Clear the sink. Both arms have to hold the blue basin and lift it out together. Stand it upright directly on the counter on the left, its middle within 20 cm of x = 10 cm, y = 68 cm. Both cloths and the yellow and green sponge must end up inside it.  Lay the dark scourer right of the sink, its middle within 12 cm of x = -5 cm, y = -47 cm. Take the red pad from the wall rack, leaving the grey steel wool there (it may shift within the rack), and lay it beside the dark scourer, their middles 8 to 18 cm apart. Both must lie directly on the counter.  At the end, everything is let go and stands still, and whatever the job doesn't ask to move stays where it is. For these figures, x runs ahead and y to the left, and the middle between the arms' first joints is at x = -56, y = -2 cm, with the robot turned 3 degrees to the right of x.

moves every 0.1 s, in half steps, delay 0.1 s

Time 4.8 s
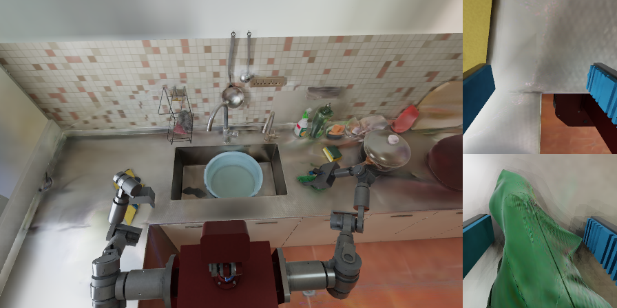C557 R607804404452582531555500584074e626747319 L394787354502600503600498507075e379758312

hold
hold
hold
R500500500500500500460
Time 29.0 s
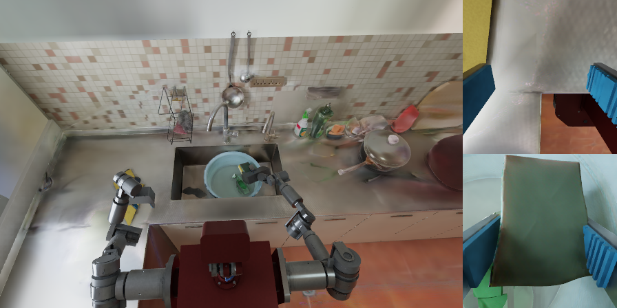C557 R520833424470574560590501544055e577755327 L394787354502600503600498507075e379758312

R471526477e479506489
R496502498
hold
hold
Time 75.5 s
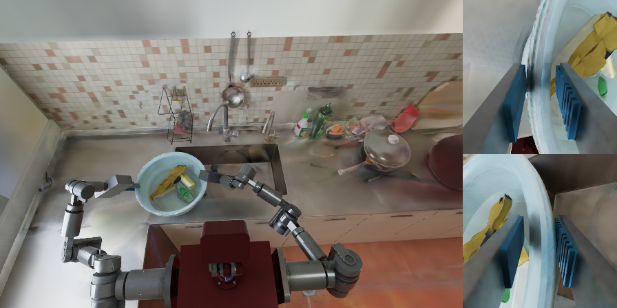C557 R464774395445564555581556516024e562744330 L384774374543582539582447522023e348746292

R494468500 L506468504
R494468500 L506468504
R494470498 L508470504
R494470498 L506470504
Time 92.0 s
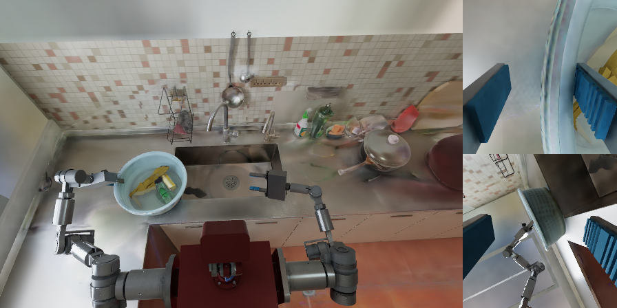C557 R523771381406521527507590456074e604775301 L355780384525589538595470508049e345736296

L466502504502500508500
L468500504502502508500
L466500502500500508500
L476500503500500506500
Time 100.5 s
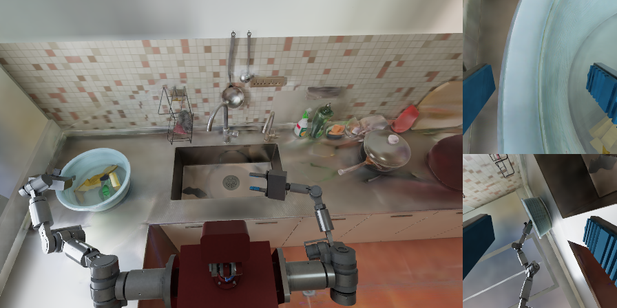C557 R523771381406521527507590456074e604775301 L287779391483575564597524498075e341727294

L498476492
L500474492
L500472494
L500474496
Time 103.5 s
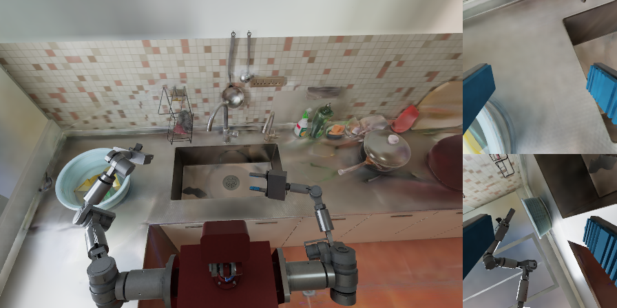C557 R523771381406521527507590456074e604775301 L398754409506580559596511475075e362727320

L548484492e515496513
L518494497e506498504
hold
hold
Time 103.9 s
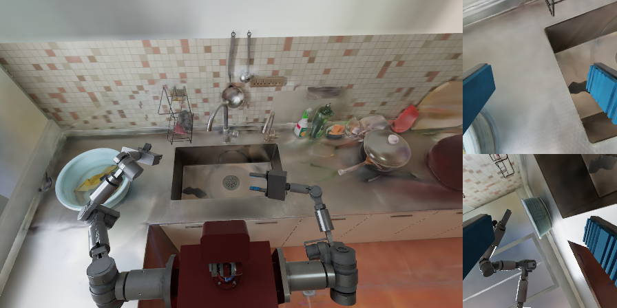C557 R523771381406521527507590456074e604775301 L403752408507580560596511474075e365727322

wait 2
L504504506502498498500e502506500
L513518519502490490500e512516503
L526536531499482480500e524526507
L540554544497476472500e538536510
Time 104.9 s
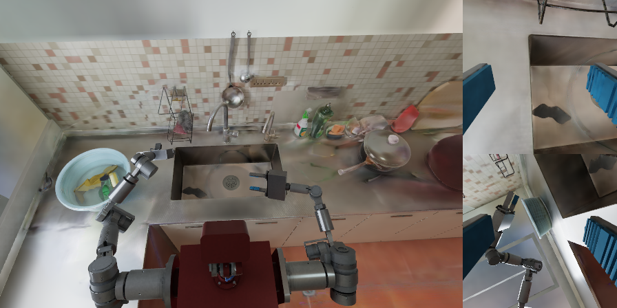C557 R523771381406521527507590456074e604775301 L418773423515577562597475508075e379741324

L581632528490460457500e577562492
L585640514490462459500e579560486
L594646497488464461500e581558480
L597640479486468463500e579550476
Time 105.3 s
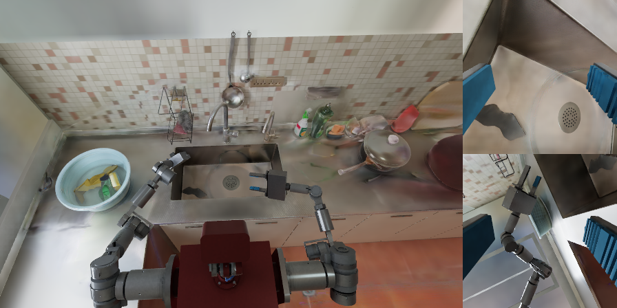C557 R523771381406521527507590456074e604775301 L436803427520576561577449538075e396753321

L598632463486474467500e574542472
L594616457485478471500e567534473
L588598452487480475500e561526475
L576578454489486479500e549520476
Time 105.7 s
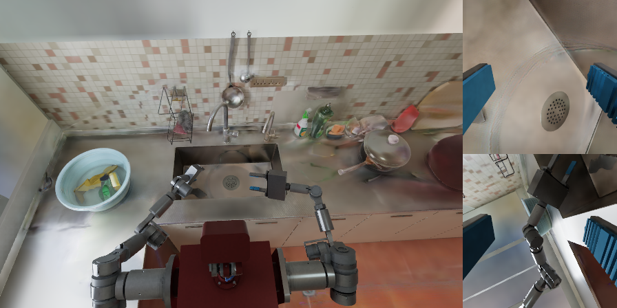C557 R523771381406521527507590456074e604775301 L456828419527577558554438557075e410761316

L558556461491492486500e537514482
L533532476494494492500e521508489
L512512491e506504496
hold
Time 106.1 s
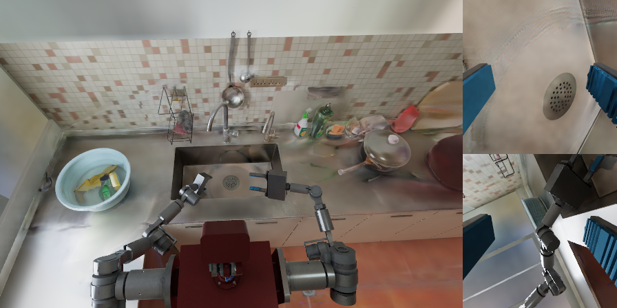C557 R523771381406521527507590456074e604775301 L465837413530578555547438562075e416764313

hold
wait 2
L502504502e502496502
L504520504e510490508
L504534504e517482515
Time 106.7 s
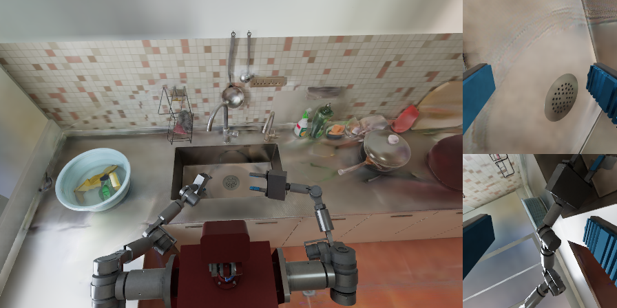C557 R523771381406521527507590456074e604775301 L464840413530578555547438563075e417762314

L502540502e519476517
L500538500e521474517
L498530498e519478515
L500516498e512486509
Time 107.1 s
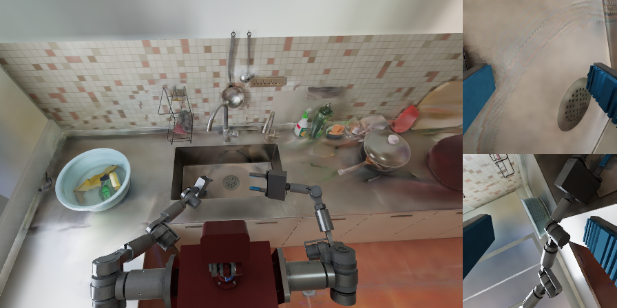C557 R523771381406521527507590456074e604775301 L464848413530578555547438562075e420758317

L500504500e504496502
hold
hold
hold
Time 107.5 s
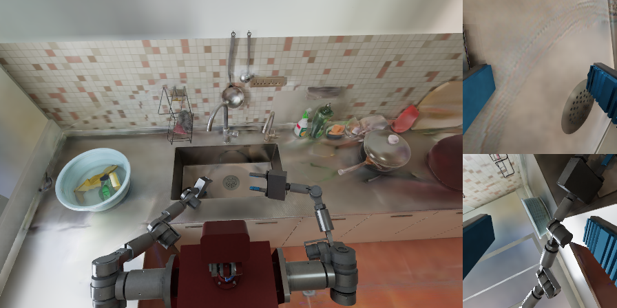C557 R523771381406521527507590456074e604775301 L464849413530578555547438563075e421757318

hold
L499502490498512504500
L499502482496524508500
L495504478494526508500
L495504476496526508500
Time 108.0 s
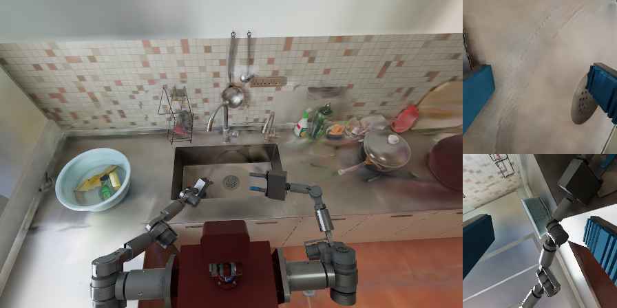C557 R523771381406521527507590456074e604775301 L464849410534581548559442556075e419757319

L495502476496526508500
L495504474496528510500e485486515
L495504474495528512500
L493504474495530514500
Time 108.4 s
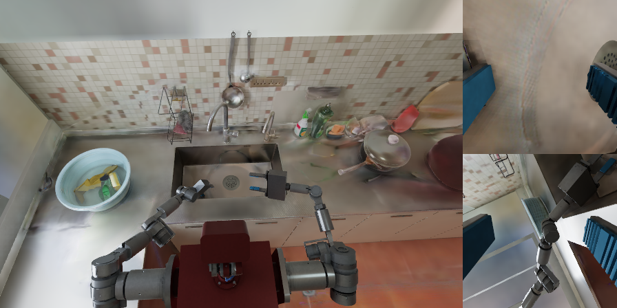C557 R523771381406521527507590456074e604775301 L464849404537584539574448542075e415756321

L495502484498516508500
L497500486500514508500
L491506478497526514500
L493504482498518510500
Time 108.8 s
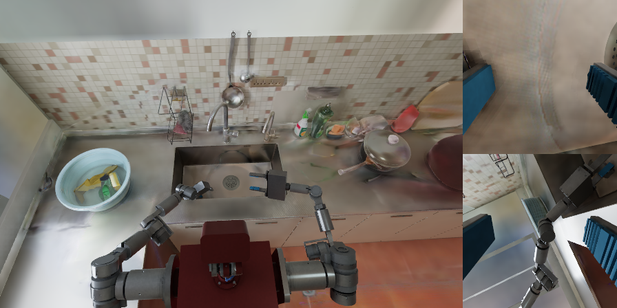C557 R523771381406521527507590456074e604775301 L462851400534589531585457530075e414754322

L491502484498516508500e490498503
L489504475497524512500
L493502486498514508500
L491504486498514506500
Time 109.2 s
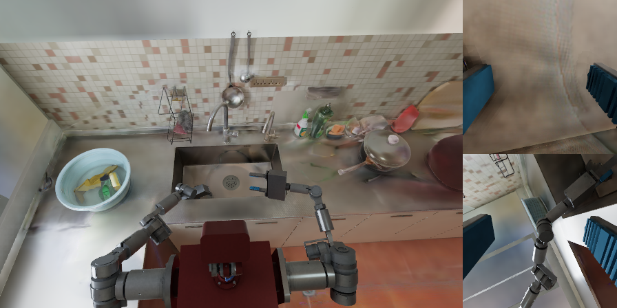C557 R523771381406521527507590456074e604775301 L460851396532591525591463519075e414753323

L487504481498522508500
L483504479498522510500
L483500483498520508500
L479504483498518508500
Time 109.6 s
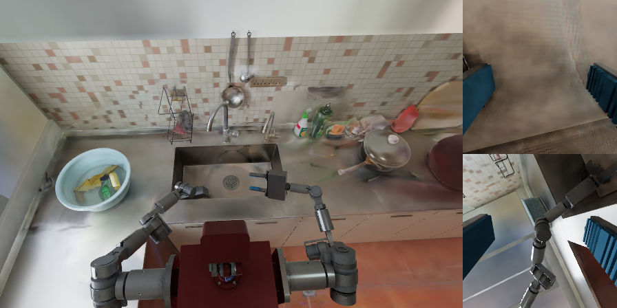C557 R523771381406521527507590456074e604775301 L458851392530593519595468504075e413752324

L481502485498518508500
L488492493498508506500e490496503
L500476506
L500474508502498500500
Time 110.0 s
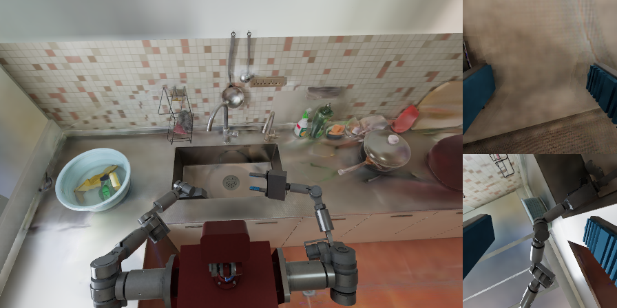C557 R523771381406521527507590456074e604775301 L455850391527595516596472499075e411751324

L500482504
L496486510504490502500
L489486515506482504500
L487488515506486504500
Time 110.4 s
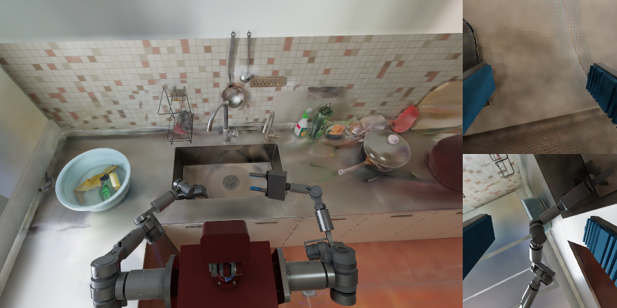C557 R523771381406521527507590456074e604775301 L454845394525595521596473506075e407753324

L487490515504484504500
L485492517506480504500
L485494517508482504500e503520486
L490498509504490502500e509516488
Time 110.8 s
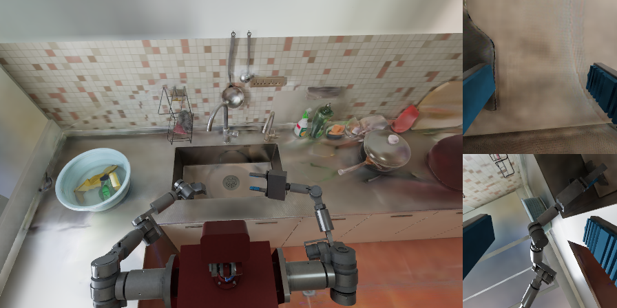C557 R523771381406521527507590456074e604775301 L450844397518594528596476517075e405754322

L490498509502490502500
L489496513504486502500
L489496513506484502500
L490496509504486502500
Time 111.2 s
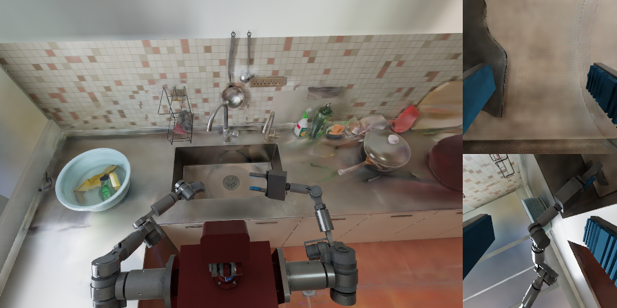C557 R523771381406521527507590456074e604775301 L448843400515593532593476527075e406756321

L494498506502492502500
L494500506502492502500
L492500508504490502500
L494498508504490502500
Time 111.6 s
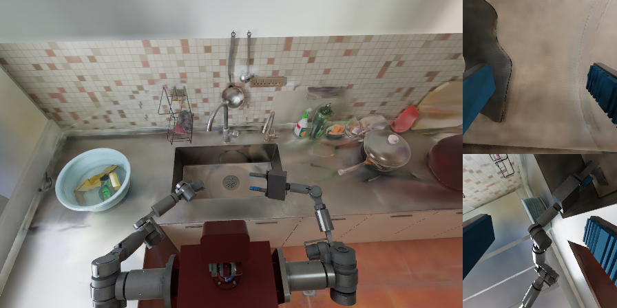C557 R523771381406521527507590456074e604775301 L446842402511593535592477533075e407757321

L494498508502492502500
L494500508502492502500
L496500506502492502500
L496500504502494502500
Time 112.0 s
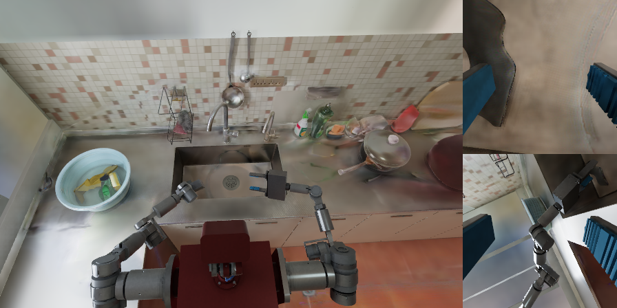C557 R523771381406521527507590456074e604775301 L446843403507593537590477538075e408757320

L496500504
L496500504502496500500
L498498504e506508494
L498500502502496502500
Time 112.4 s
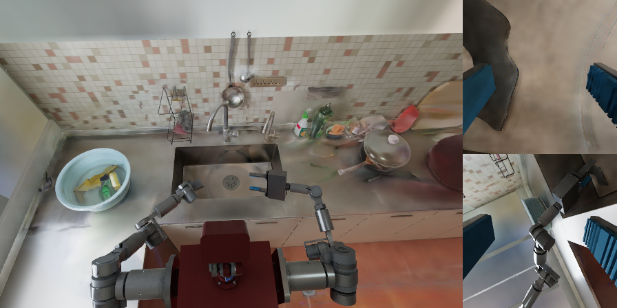C557 R523771381406521527507590456074e604775301 L445842404505592539589478541075e409757320

L496502502502494502500
L496500502
L498500504500496500500
L498500504502494500500
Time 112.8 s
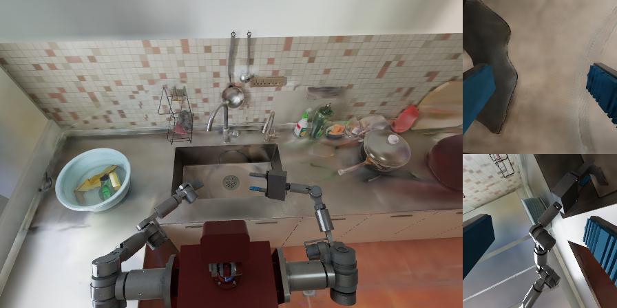C557 R523771381406521527507590456074e604775301 L444842404503592540587478544075e410758320

L498498504502496502500
L496500504502496502500
L498500504502496500500
L496500502500496500500
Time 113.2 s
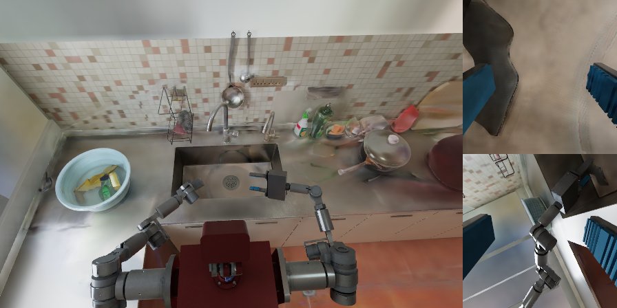C557 R523771381406521527507590456074e604775301 L444842405501591541586478546075e411758320

L496500502500494502500
hold
hold
hold
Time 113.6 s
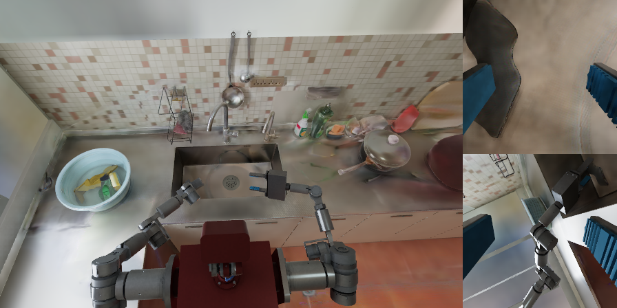C557 R523771381406521527507590456074e604775301 L443842405500591541585479548075e412757320

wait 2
L502506502502502500500e502500500
L502524506502508504500e512496503
L500542506502514508500e528488505
L500546504504516508500e532488506
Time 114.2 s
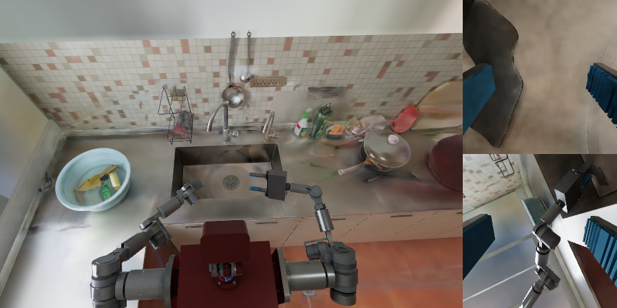C557 R523771381406521527507590456074e604775301 L443848406499591542588481544075e414756320

L498540500504516508500e528488503
L498524498502512506500e520490503
L500508500e512494503
hold
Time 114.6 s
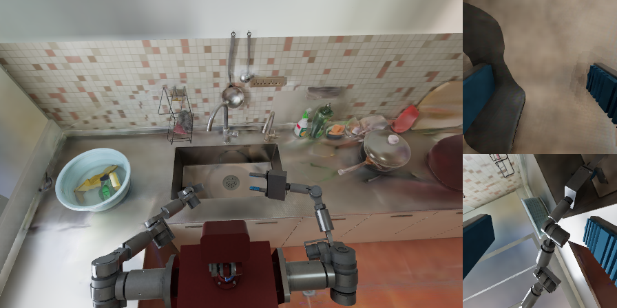C557 R523771381406521527507590456074e604775301 L443852406498590544592484535075e418755321

hold
hold
hold
L512498507502504494500
L521496511505506488500
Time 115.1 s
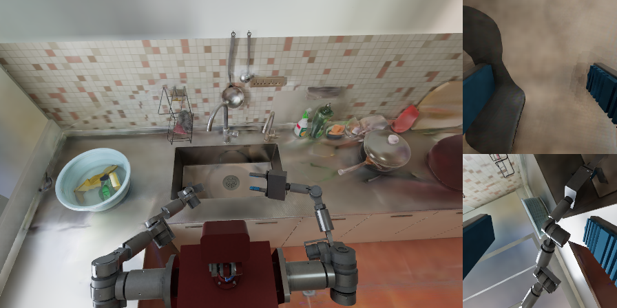C557 R523771381406521527507590456074e604775301 L443852407500590544593483533075e418755321

L521496511505506488500
L521496511505506488500
L525496511505506486500
L522496509505506486500
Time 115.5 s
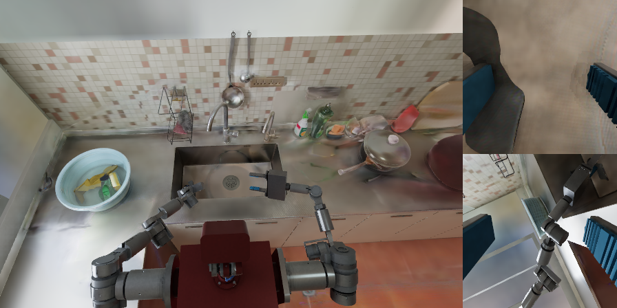C557 R523771381406521527507590456074e604775301 L447851410510587548593475527075e415756321

L524496509507506484500
L523496511507506484500
L520496509505504486500
L520496509507506484500
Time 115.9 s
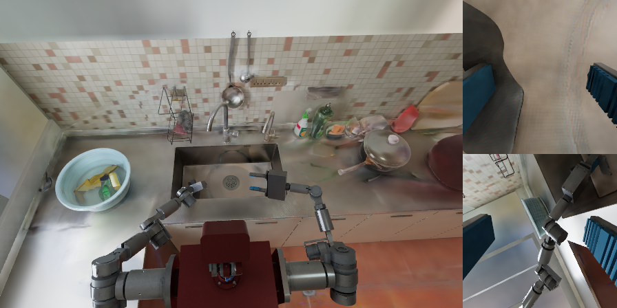C557 R523771381406521527507590456074e604775301 L453850412522583551590463521075e413757320

L523494511509506480500
L518494509507504484500
L506486504502502494500
L500476502
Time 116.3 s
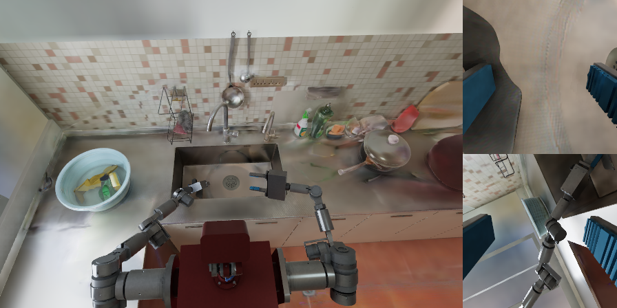C557 R523771381406521527507590456074e604775301 L457848414533578554586452516075e411758319

L500474498
L498486498
L492488494498504506500
L491482488495510512500
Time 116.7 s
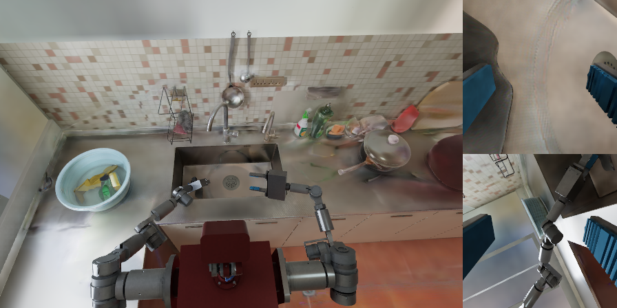C557 R523771381406521527507590456074e604775301 L456844413532579553587454516075e407760318

L491482490497510512500
L487494485497512516500
L485500483495516520500
L487500485495514518500
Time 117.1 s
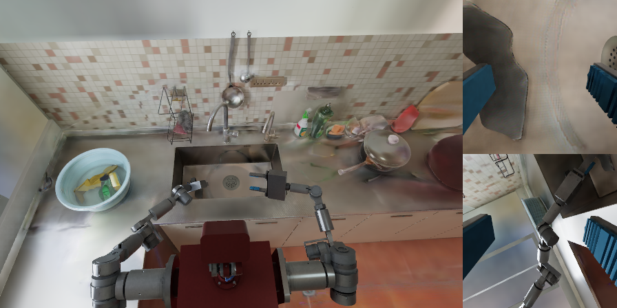C557 R523771381406521527507590456074e604775301 L453843409527584547594466508075e404759319

L489502487497510516500
L489504487497512516500
L489504487495512514500
L491504490497508512500e514506495
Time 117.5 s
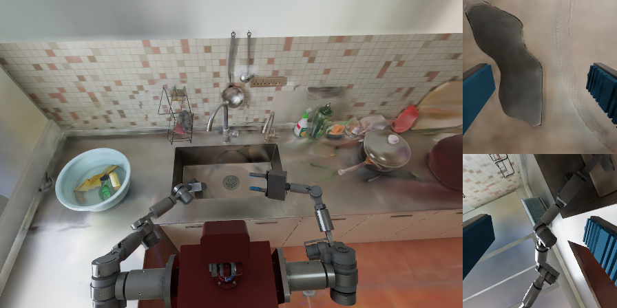C557 R523771381406521527507590456074e604775301 L451843407522588543597476500075e404758320

L493502490497508512500e516510493
L493504490498508510500
L494504492498508508500
L492504492498506508500
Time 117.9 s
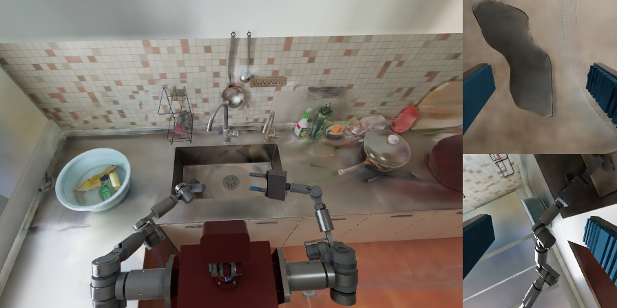C557 R523771381406521527507590456074e604775301 L450844405517590540599484494075e406758320

L494504494498504508500
L494502494498506508500
L496502494500506506500
Le508506494
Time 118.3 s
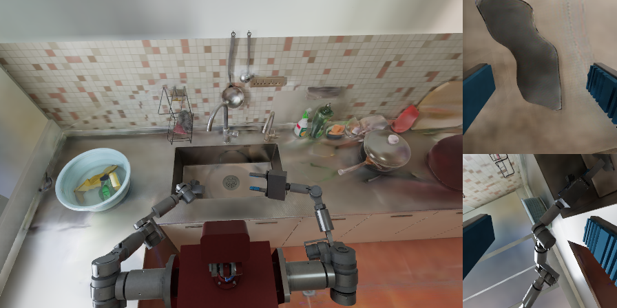C557 R523771381406521527507590456074e604775301 L448844403513591538599489490075e407757320

L496502498498502504500e510506495
L496502496498502504500
L498500496500502504500
L496502496500504504500
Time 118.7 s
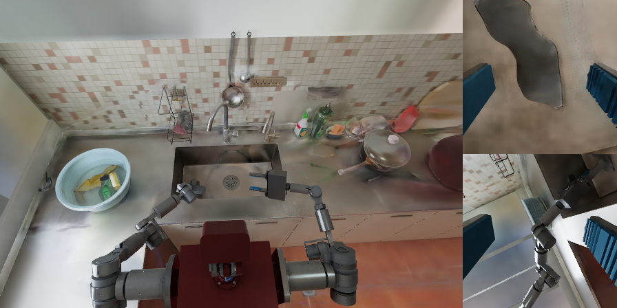C557 R523771381406521527507590456074e604775301 L448844403512592538599492488075e408758320

L496502498500504504500
L498502496498502504500
L498500496498502504500
L498502496500504504500
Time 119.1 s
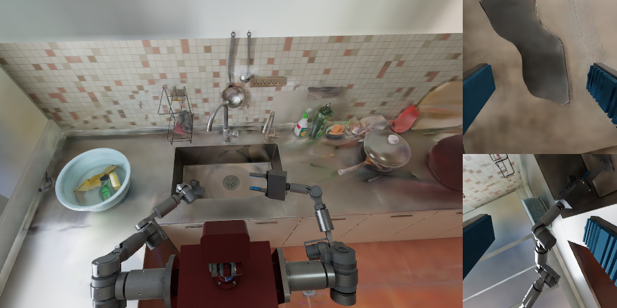C557 R523771381406521527507590456074e604775301 L447845402510593536599495487075e408758320

L498502498500504504500
L496502496498502504500
L496502496498502504500
L498500498500504504500
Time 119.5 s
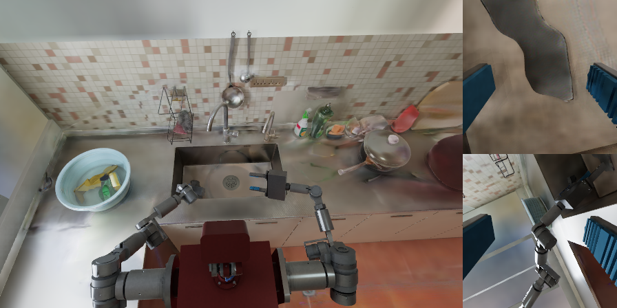C557 R523771381406521527507590456074e604775301 L446845401508593536599498484075e409757320

L498500498
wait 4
L498506500e508496502
L498522504500498502500e522492505
L496538504e538486508
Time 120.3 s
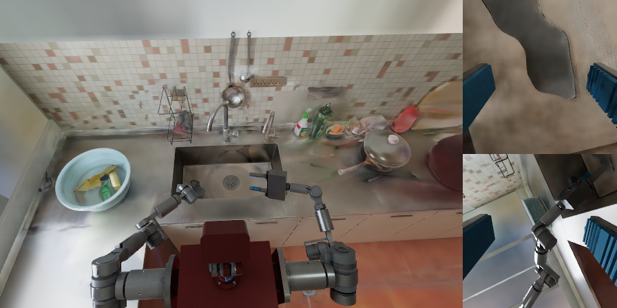C557 R523771381406521527507590456074e604775301 L445848401506593535599500484075e411757321

L492544500500496502500e540484506
L494538498e540484506
L498524496500500502500e530488503
L500508498e516492503
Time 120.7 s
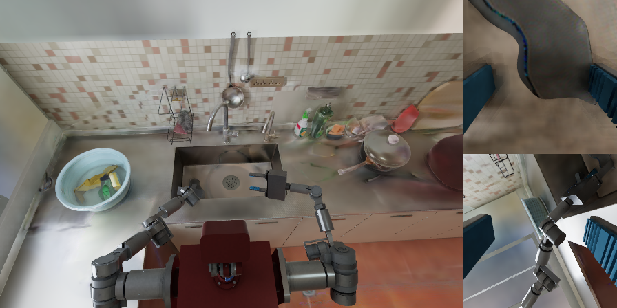C557 R523771381406521527507590456074e604775301 L445854402505593537599501484075e417754321

hold
hold
hold
L498502498
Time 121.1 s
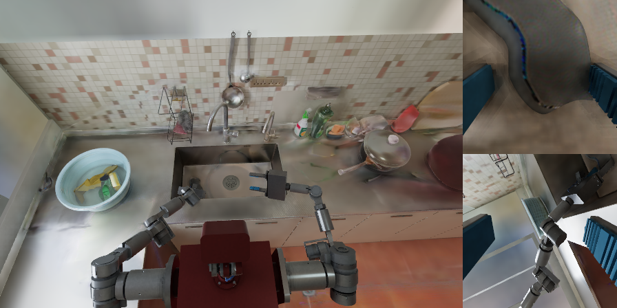C557 R523771381406521527507590456074e604775301 L446854402505593537599501485075e418754322

hold
hold
L498502498
hold
L498502498
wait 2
L498502498500500500460
L498502498500500500460
L498502500500500502460e506494502
L484508491496500504460
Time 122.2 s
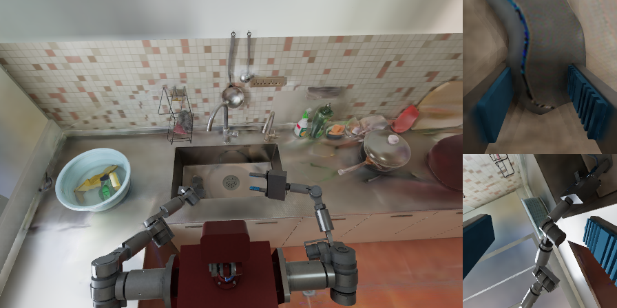C557 R523771381406521527507590456074e604775301 L446853403506592538599500485038e417754322

L496502496498500500464
L496504496500500500466
L477518477494500506481
L493508486496500502485e510500499
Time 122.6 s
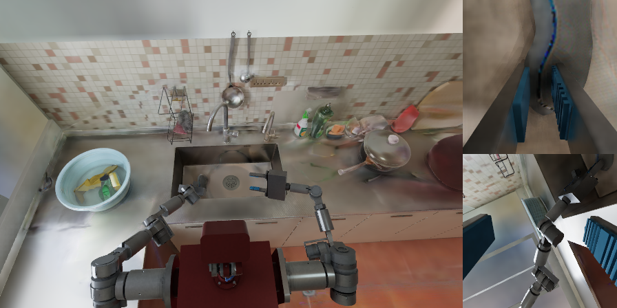C557 R523771381406521527507590456074e604775301 L447851405507592539599499486016e417753322

L495510488498502502486e512498499
L495510490498502502486e512494503
L495508490e516490505
L495508490e516490505
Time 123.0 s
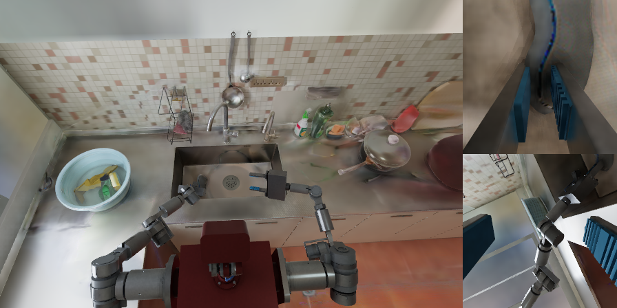C557 R523771381406521527507590456074e604775301 L447851405507592539599499486015e416755321

L495508490e518490505
L495508490e518490505
L495510490e518488505
L497508490e518488505
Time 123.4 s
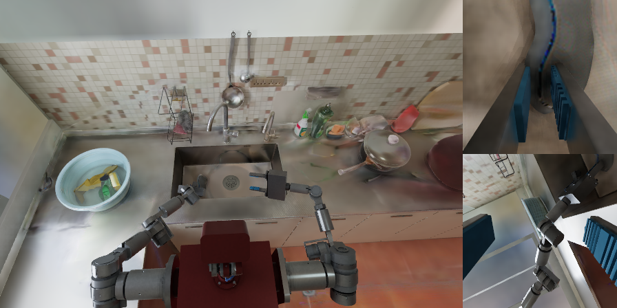C557 R523771381406521527507590456074e604775301 L447851405507592539599499486015e416755321

L495508490e518488505
L495508490e518488505
L496508492e520488505
L497508490e520488505
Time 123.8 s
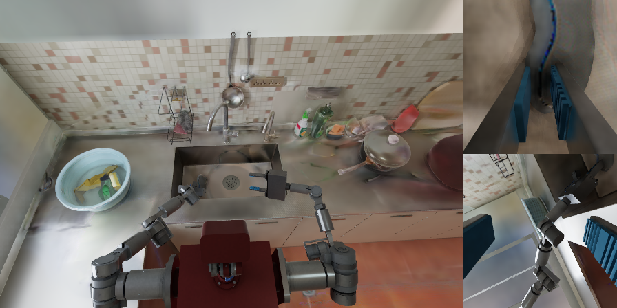C557 R523771381406521527507590456074e604775301 L446851404506592539599499486015e416755321

L497508490e516488505
L495508490e518488505
L479520479494500506492e518490505
L493510488e520488505
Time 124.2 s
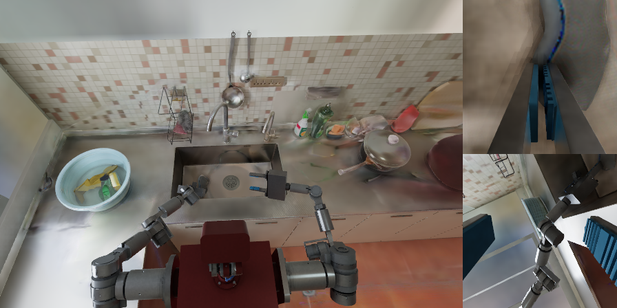C557 R523771381406521527507590456074e604775301 L443856399504594534599502485000e416755321

Le520486507
Le522484509
Le522484509
Le522484507
